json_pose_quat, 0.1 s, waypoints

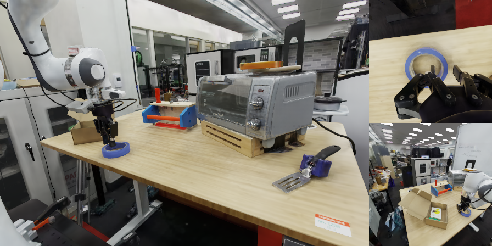R 422 198 32, -1 0 -100, 16 99 0, 44. Camera -18 -437 299, 81 51 -28, 51 -85 -7
{"arm": {"position": [0.422, 0.198, 0.032], "rotation": [0.005, -0.081, -0.997, 0.002], "gripper": 0.044}}

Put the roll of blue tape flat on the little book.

{"arm": {"position": [0.425, 0.200, 0.021], "rotation": [0.001, -0.082, -0.997, 0.002]}}
